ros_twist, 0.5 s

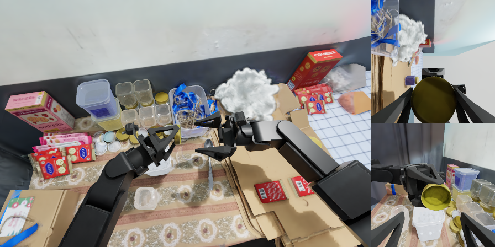R 419 -13 214, -1 100 0, 100 1 0, 79. L 427 53 214, 62 -79 0, -1 -1 100, 56. Base. Camera 220 24 629, 50 0 -86, -1 -100 0

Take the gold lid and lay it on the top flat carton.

right_twist: {linear: {x: 0.000, y: 0.003, z: 0.000}, angular: {x: -0.01, y: 0.00, z: 0.00}}
right_gripper: {position: 0.080}
left_twist: {linear: {x: -0.006, y: -0.002, z: -0.002}, angular: {x: 0.00, y: 0.01, z: 0.00}}
left_gripper: {position: 0.051}
cmd_vel: {linear: {x: 0.000, y: 0.000}, angular: {z: 0.000}}
